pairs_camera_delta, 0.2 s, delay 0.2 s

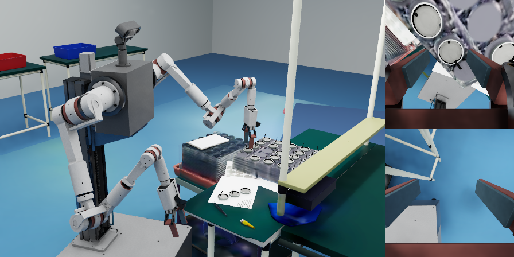R -44 372 1533, 27 93 26, -33 34 -88, 78. L 278 78 2098, -1 94 35, 24 34 -91, 58. Base. Camera 902, 0 -94 -34

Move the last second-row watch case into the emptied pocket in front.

R: position x=+0 y=+0 z=+0 rotation rx=+0.0 ry=+0.0 rz=-0.1 | L: position x=+5 y=-32 z=-40 rotation rx=-0.4 ry=+0.2 rz=-0.1 grip=+1 | base forward=+0 left=+0 turn_left=+0.0
